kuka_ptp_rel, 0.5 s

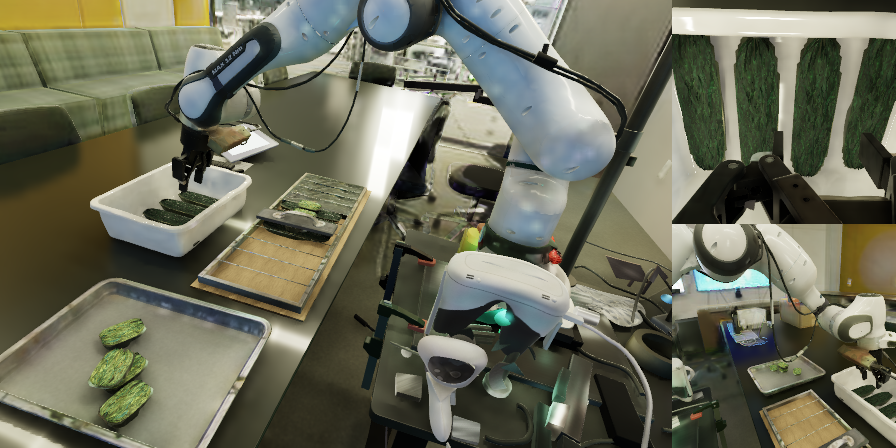R joints 7 50 -7 -84 11 145 -12, 770 14 141, 21 2 -98, -10 100 0, 59. Camera 123 716 586, 28 -82 -50, -92 -38 12

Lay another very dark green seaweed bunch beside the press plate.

PTP_REL {A1 0.00, A2 5.36, A3 0.07, A4 6.26, A5 0.02, A6 -0.89, A7 0.76}
GRIP(57.6)
